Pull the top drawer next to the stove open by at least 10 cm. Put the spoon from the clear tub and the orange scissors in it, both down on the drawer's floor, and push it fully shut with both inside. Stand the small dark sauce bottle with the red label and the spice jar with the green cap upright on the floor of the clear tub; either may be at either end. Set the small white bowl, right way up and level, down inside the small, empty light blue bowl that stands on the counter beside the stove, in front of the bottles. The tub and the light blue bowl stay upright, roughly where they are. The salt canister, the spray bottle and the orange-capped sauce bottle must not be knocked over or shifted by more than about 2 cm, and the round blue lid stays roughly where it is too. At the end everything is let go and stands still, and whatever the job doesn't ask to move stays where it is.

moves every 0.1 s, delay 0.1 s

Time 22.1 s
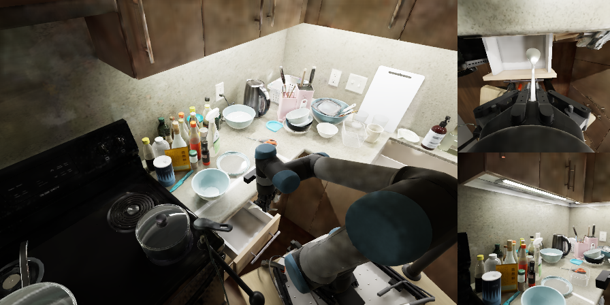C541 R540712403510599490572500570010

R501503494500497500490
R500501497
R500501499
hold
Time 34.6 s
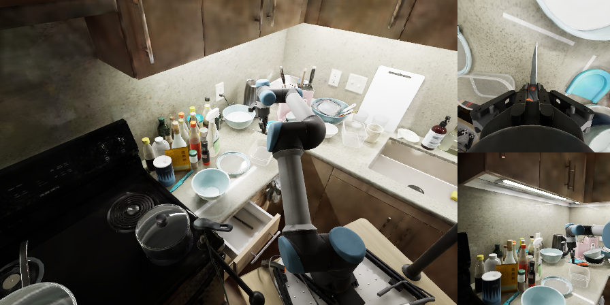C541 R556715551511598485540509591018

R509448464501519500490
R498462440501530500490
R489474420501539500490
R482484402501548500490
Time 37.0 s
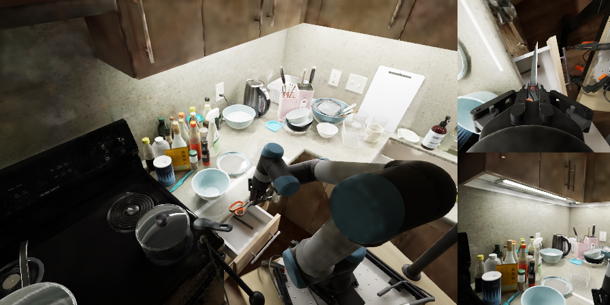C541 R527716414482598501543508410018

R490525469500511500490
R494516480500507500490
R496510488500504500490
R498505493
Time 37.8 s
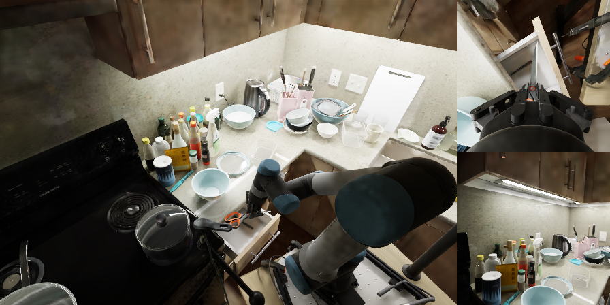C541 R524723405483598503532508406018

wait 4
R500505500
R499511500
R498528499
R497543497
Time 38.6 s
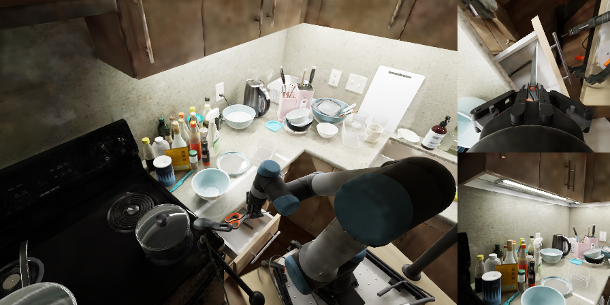C541 R524724404482598503532508406018

R495556497
R494565496
R491564500
R489561504
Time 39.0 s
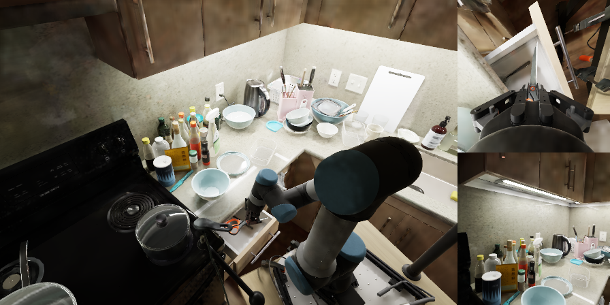C541 R523736404482598503532508406018

R489556507
R489552509
R491545508
R494540506
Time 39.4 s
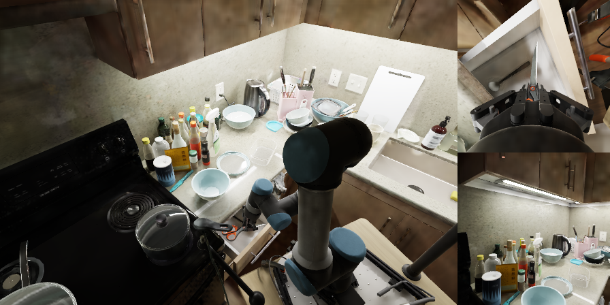C541 R520750405482598503532508406018

R496531504
R498525502
R499516501
R499510501
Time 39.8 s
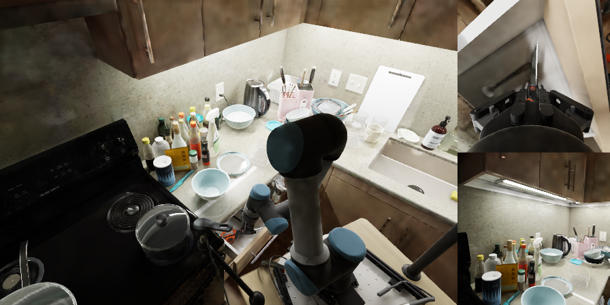C541 R519758406482598503532508406018

R499506501
R499503501
R500502501
hold
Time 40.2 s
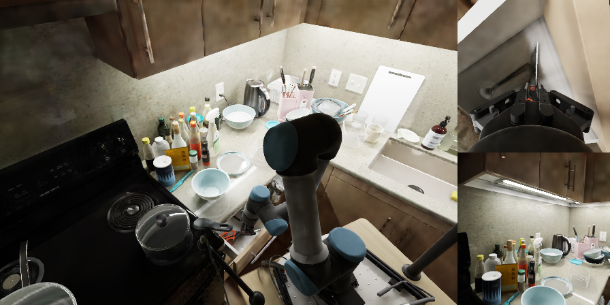C541 R519760406482598503532508406018

R500501501501500500514
R500500501501500500509
R500500501501500500509
R500500500500500500509
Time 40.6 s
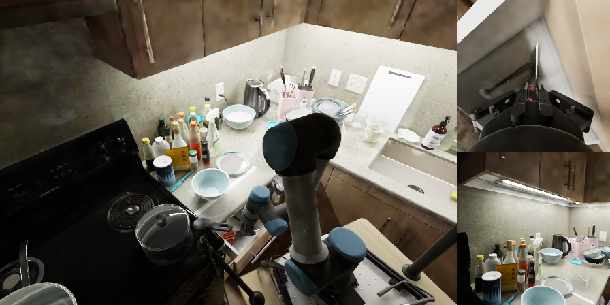C541 R519760406482598503532509406021

hold
hold
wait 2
R501494499
R501489499
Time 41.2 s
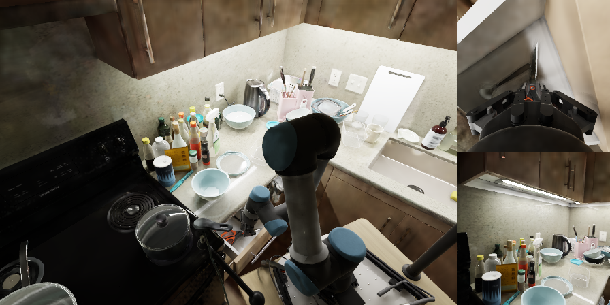C541 R519760406483598503532509406027

R503473497
R505460495
R508450494499497501500
R510444493498494502500
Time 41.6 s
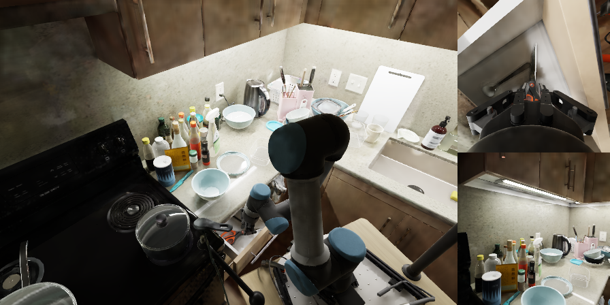C541 R519755405483598503532508406027

R514443492494485505500
R517443491491477508500
R523447490487470512500
R528450490484467516500
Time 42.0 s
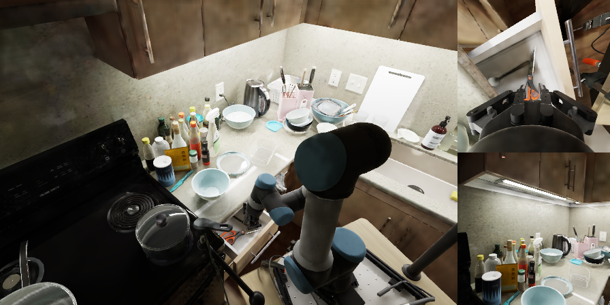C541 R522742404480598496542505409027

R536459489482471522500
R543467489480477526500
R555480487477488532500
R564490486474497536500
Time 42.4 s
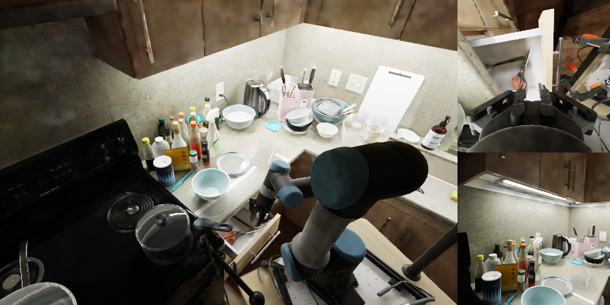C541 R531732401469591474563499422027

R567498486474504537500
R567502486474508537500
R559503487477509533500
R552503489479509529500
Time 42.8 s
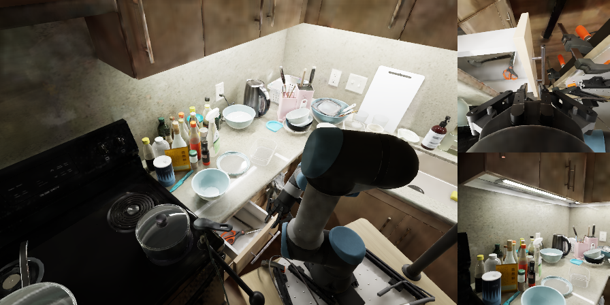C541 R547732398446571456563500422027

R539502492484507523500
R530501494488505517500
R519501496493503511500
R512500498496502506500
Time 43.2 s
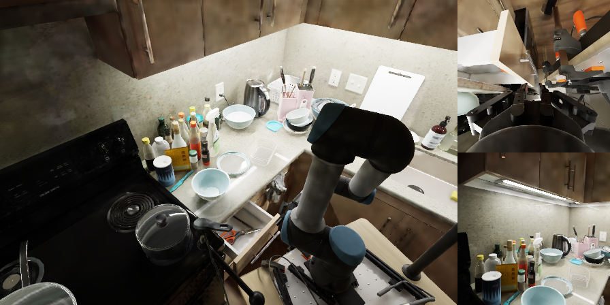C541 R558732395430551450558500418027

R507500499498501503500
R504500500
R502500500
hold
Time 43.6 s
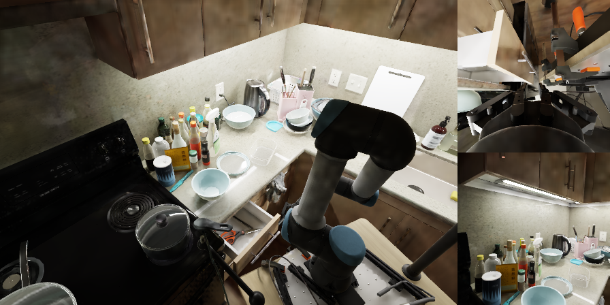C541 R560732395427547450557500418027

hold
hold
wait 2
R500505500500501501473
R501510500499503503473
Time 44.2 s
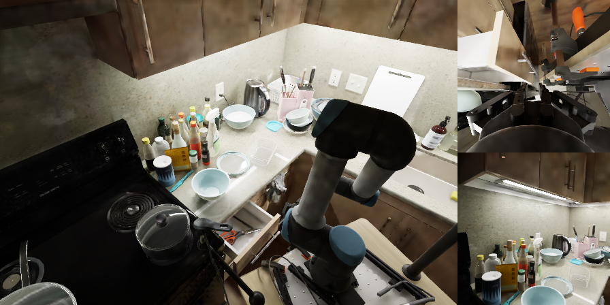C541 R560732395427547450557500418027

R502524500497506507473
R503536500494509511490
R504545499493511513488
R504549499492513514500
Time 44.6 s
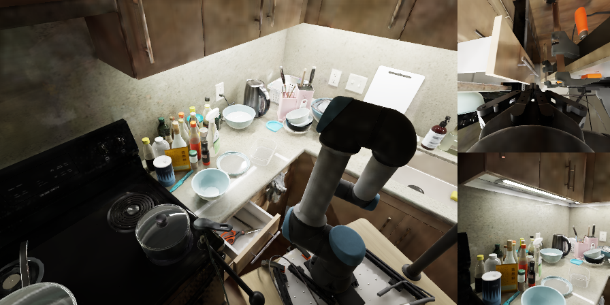C541 R561737395423542452553501416001

R503546499493512513500
R501541500493511512500
R497530504495508509499
R493521507497506506499
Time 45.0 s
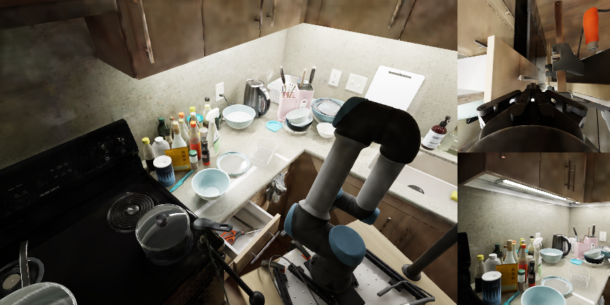C541 R562748395415530457545501411001

R491512509498504504499
R489507510499503502499
R486503513
R483502515500502500499
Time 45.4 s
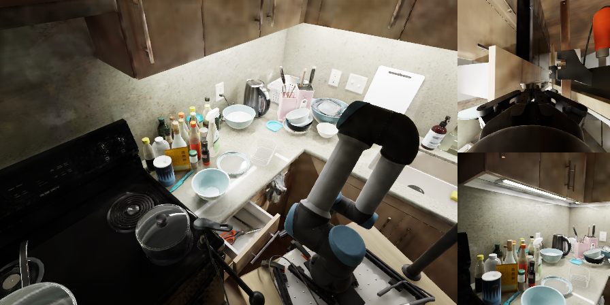C541 R560752397412526460541500409001

R477501521500503500499
R471500526500504500499
R462500535500506501499
R454500542499508501499
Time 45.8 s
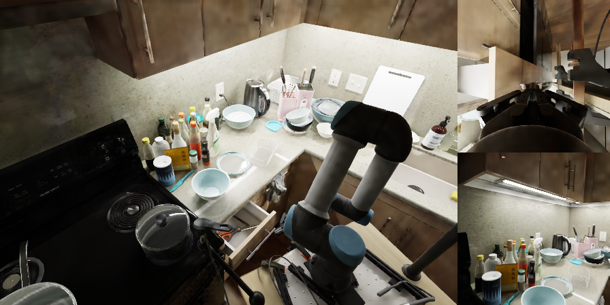C541 R555752401411526462539501408001

R448500548499509501499
R444500551499509501499
R445500550500509501499
R448500548500508501499
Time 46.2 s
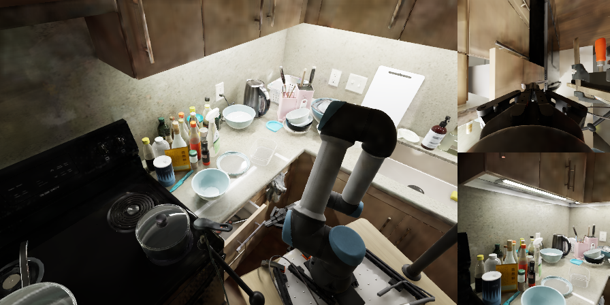C541 R544752412409525468533500406001

R454500542500507501499
R460500537500506501499
R467500530500505501499
R472500525500505501499
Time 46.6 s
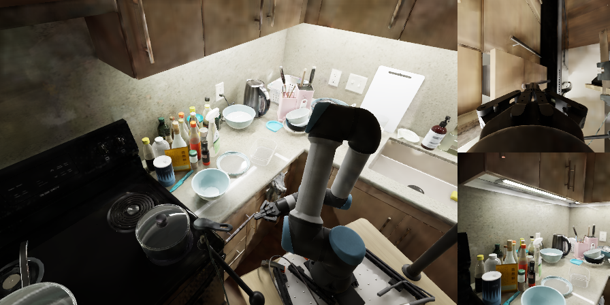C541 R532753422407524474527500404001

R479500519500504500499
R484500515500503500499
R489500510
R493500506
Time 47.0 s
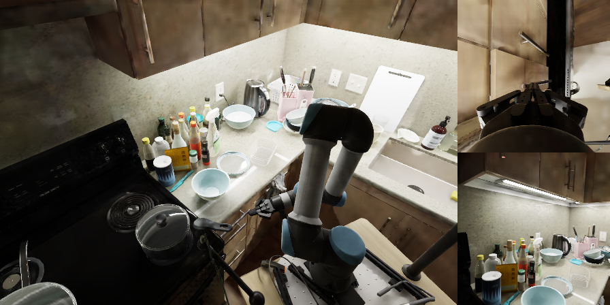C541 R527753427406524477524500403001

R496500504
R497499502
R498499501
hold
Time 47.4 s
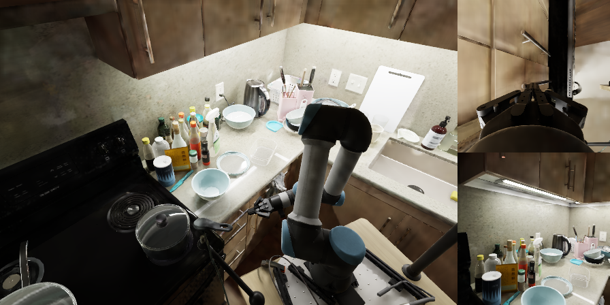C541 R526753428406524477524500403001

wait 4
R499500500
R498500501
R498500502
R497500503
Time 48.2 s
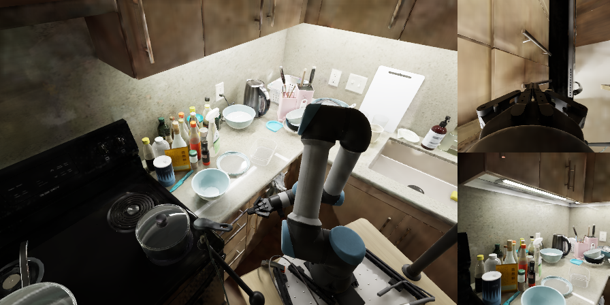C541 R525753429406524477523500403001

R498500503
R498500503
R499500502
hold
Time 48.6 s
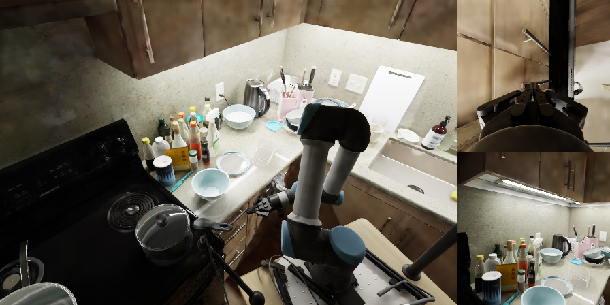C541 R525752429406524477524500403001

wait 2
R505499498
R510498496
R523493491
R534488486500500498499
R541475488502499492499
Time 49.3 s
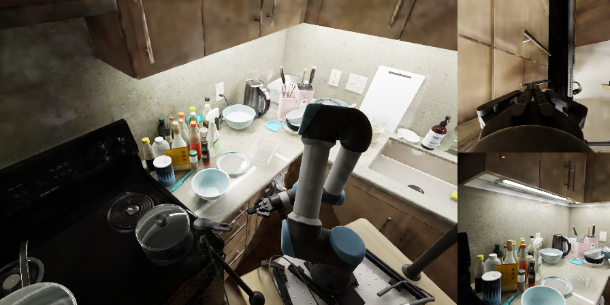C541 R527752428406524477523500403001

R543463492504498486499
R543443500507497476499
R543427508509496467499
R548416519511496460499
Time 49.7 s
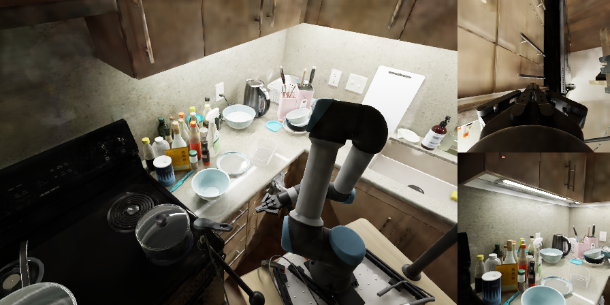C541 R537743427409535477525501403001

R552408528513497456499
R561414542514501457499
R568420554515504459499
R577436570515509464499
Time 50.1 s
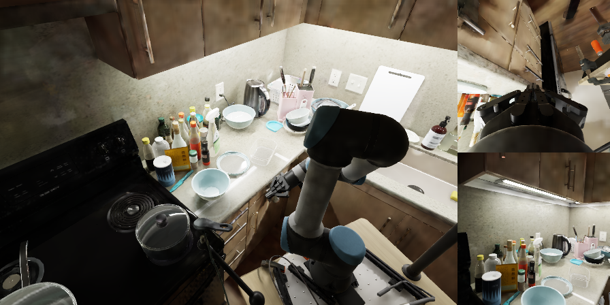C541 R549723434427565479529501404001

R584449582516512469499
R590460593516515473499
R595468599517516476499
R597473603517517477499
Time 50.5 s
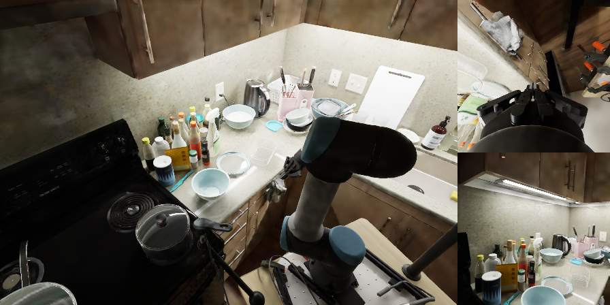C541 R568710452447584495522507403001

R598476605517518478499
R599478606516518479499
R599478606516518479499
R600479606516518479499
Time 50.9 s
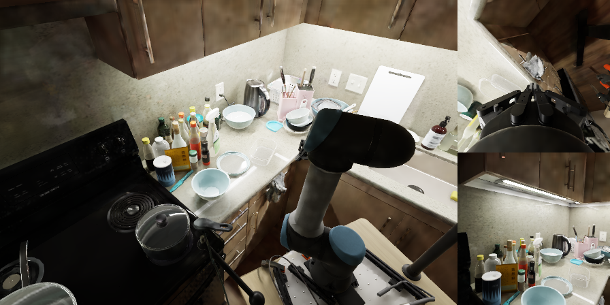C541 R590704477464592514510519402001

R600479605517518479499
R600481605516517480499
R600483604516517480499
R597491598514515483499
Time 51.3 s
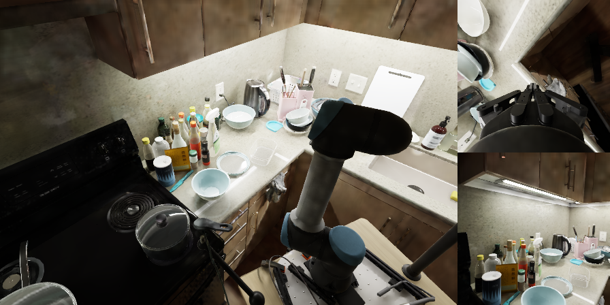C541 R613698503483594531500531405001

R595499592512513485499
R586509580509510489499
R579517570506507492499
R567521556503505495499
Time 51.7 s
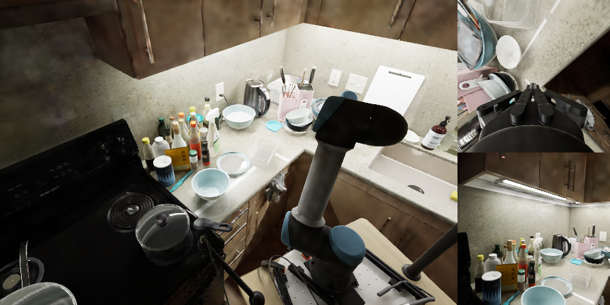C541 R635697526499591542495542409001

R557523545502503497499
R543520533
R533517523
R522513514
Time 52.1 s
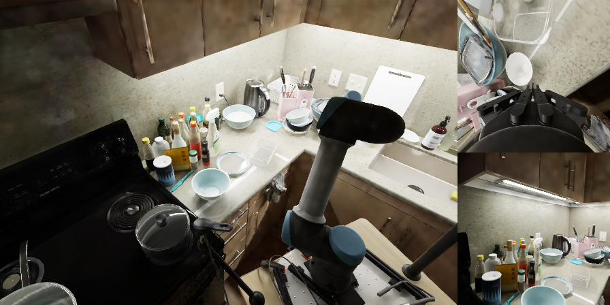C541 R648701538503590544494544411001

R514509508
R509506504
R506505502
R505504501
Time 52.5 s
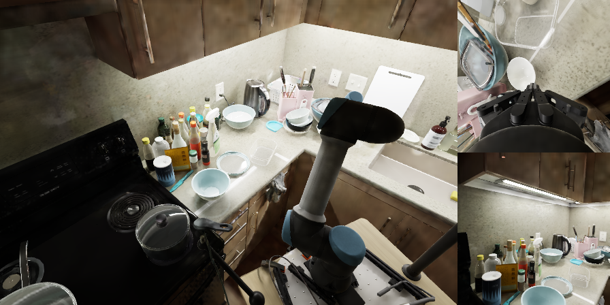C541 R652703540503590544494544411001

R504503500
R502502500
hold
hold
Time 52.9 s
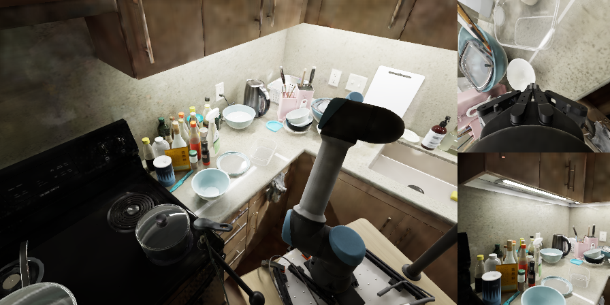C541 R653704541503590544493544411001

hold
hold
R500503501500500500534
R501507502500500500534
R503517506500500500534
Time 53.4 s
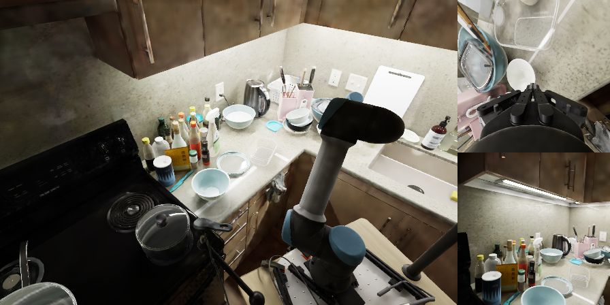C541 R653704541503590544493544411001

R504526509499500500534
R505531512499500500519
R504534514
R503533514
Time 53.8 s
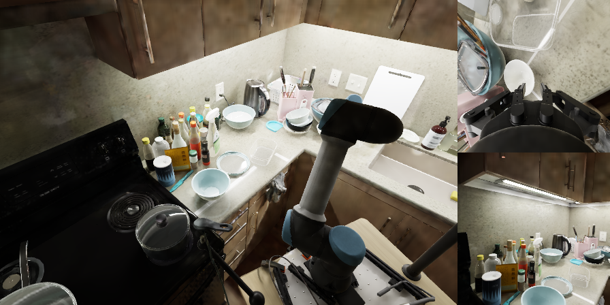C541 R654709542503590544493544410035

R501532515
R500526513
R499521511
R499514507
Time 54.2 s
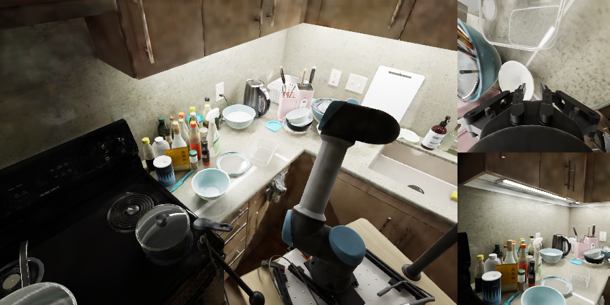C541 R655717546503590543493543410035

R498509505
R498505503
R498503502
R498501501
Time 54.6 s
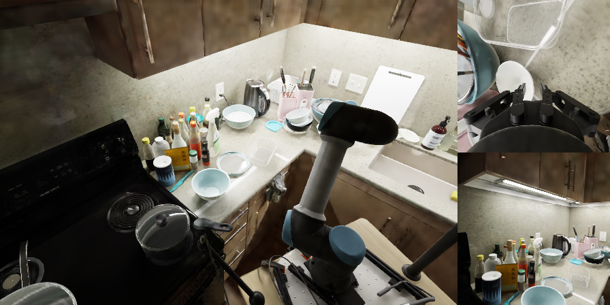C541 R655720547503590543493543410035

R498501501
R498500501
hold
hold
hold
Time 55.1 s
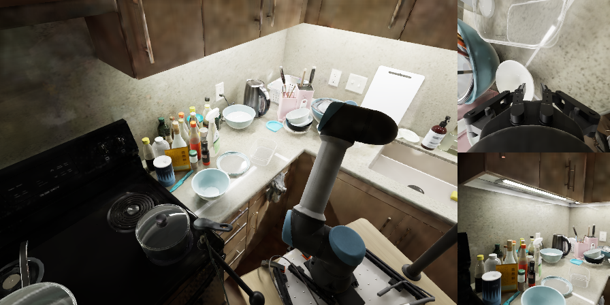C541 R654720547503590543493543410035

hold
hold
R500500499500500500465
R500500499500500500465
R500500499500500500465
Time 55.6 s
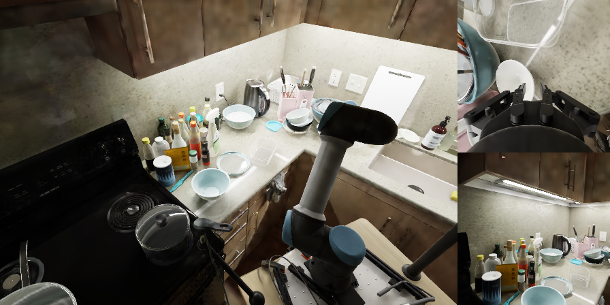C541 R654720547503590543493543410035

hold
R500500499500500500481
R500500499500500500495
R501500499500500500494
